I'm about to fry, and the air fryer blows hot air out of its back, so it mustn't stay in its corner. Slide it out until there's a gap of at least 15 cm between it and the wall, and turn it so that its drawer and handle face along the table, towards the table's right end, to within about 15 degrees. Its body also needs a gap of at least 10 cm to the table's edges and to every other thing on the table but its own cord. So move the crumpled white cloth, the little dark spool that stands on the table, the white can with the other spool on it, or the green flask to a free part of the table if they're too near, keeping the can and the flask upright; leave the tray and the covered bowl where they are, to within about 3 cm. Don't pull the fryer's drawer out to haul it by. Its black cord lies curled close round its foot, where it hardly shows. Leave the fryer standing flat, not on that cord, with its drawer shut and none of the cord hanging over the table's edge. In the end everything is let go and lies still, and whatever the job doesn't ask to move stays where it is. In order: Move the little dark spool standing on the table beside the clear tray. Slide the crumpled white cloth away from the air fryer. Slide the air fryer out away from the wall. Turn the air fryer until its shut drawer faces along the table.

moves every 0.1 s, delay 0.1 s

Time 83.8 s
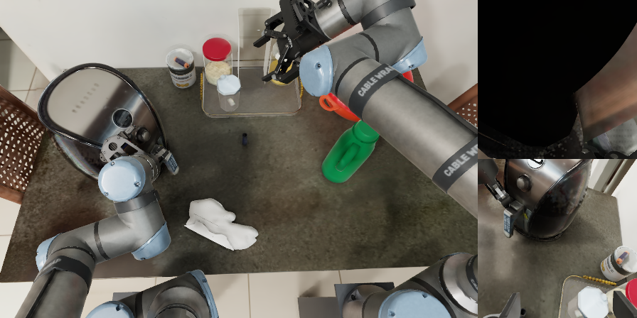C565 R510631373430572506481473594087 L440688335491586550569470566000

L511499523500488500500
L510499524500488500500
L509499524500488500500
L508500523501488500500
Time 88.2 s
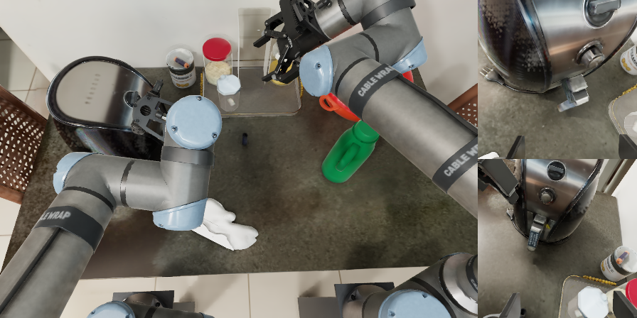C565 R510631373430572506481473594087 L462654338474586544541469586088

done
